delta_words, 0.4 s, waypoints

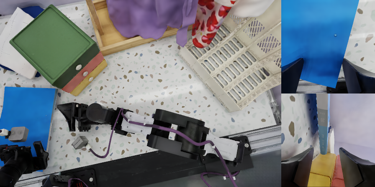R -294 700 67, -98 21 -5, -21 -98 1, 53. L -390 703 -97, -11 88 46, 99 7 11, 76. Camera 758, 0 98 18, 100 0 0

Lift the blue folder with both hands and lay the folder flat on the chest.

R up 1 near 3 tipaway 0 open 1 L left 24 up 25 away 3 tipleft 6 close 2
